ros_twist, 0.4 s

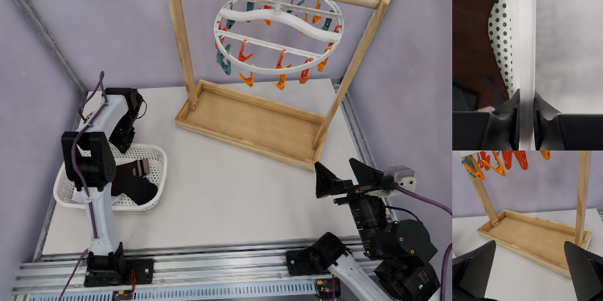R 152 -284 351, 98 13 18, 16 -97 -17, 86. L 411 340 63, -9 57 -82, 98 -7 -16, 11. Camera -126 -29 888, 52 -1 -85, -5 -100 -2

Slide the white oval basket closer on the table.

right_twist: {linear: {x: 0.000, y: 0.000, z: 0.000}, angular: {x: 0.00, y: 0.00, z: 0.00}}
right_gripper: {position: 0.086}
left_twist: {linear: {x: 0.001, y: 0.000, z: -0.022}, angular: {x: -0.01, y: 0.00, z: 0.01}}
left_gripper: {position: 0.000}
